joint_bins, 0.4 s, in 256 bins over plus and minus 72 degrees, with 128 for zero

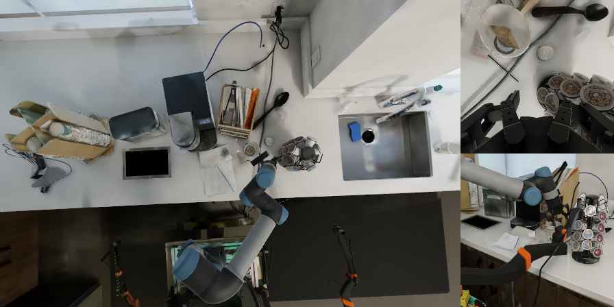R joints -223 -75 98 -134 -90 -77, 563 -352 175, 25 -25 -94, 50 -79 35, 56. Camera 547 -138 1470, 6 0 -100, -7 -100 0

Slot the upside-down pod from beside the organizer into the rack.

136 152 100 142 120 92 168
